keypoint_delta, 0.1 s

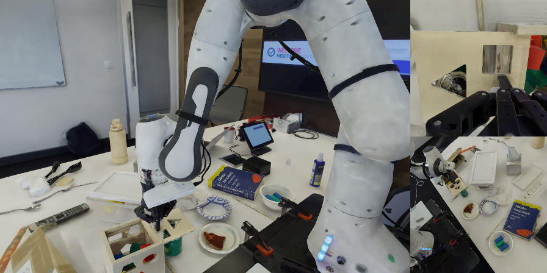R -129 512 588, 1 100 -1, -83 0 -56, 0. Camera 653, 1 34 94, 100 -3 0

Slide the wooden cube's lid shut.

R497508497499500503498500503
